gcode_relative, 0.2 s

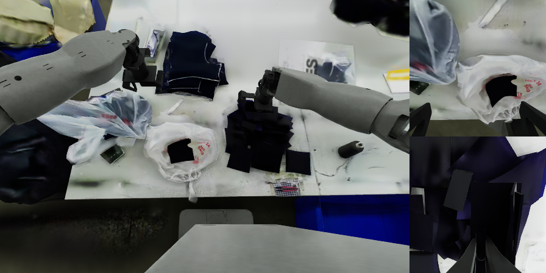R 591 -168 160, 1 0 -100, 99 -12 1, 9. L 595 283 313, 1 -1 -100, -1 -100 1, 90. Base. Head 0 69. Camera 159 62 955, 36 1 -93, 0 -100 -1

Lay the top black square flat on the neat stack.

T1 G91 G1 X-0.8 Y-0.3 Z-1.1 A0.0 B0.0 C0.0 S0.0
T2 G91 G1 X0.0 Y0.0 Z0.0 A0.0 B0.0 C0.0 S89.4
